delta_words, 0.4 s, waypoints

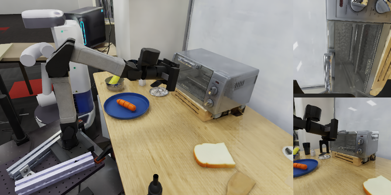R 125 338 804, 84 22 49, -17 97 -16, 55. Camera 562, 0 52 86, 100 0 0

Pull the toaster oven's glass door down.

R right 55 up 27 away 21 tipaway 5 cw 4 tipright 3 open 1
